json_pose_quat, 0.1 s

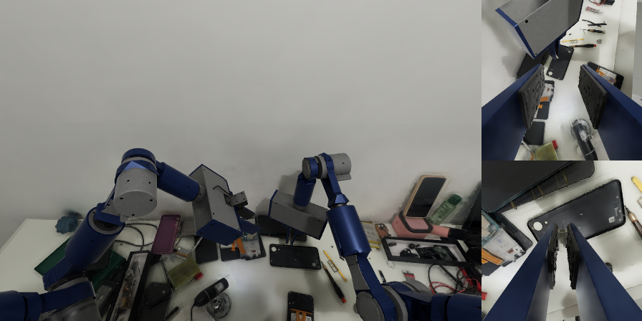R 498 -160 88, -1 0 -100, -48 -88 1, 8. L 439 -25 269, 16 -62 -77, -97 -25 0, 35. Base. Camera 116 1 748, 75 0 -66, 0 -100 0
{"right": {"position": [0.498, -0.160, 0.088], "rotation": [0.002, 0.969, -0.249, -0.003], "gripper": 0.008}, "left": {"position": [0.439, -0.025, 0.269], "rotation": [0.208, 0.745, -0.574, 0.268], "gripper": 0.035}, "base": [0.000, 0.000, 0.000]}

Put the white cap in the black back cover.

{"right": {"position": [0.497, -0.156, 0.077], "rotation": [0.003, 0.973, -0.230, -0.003], "gripper": 0.004}, "left": {"gripper": 0.034}, "base": [0.000, 0.000, -0.001]}
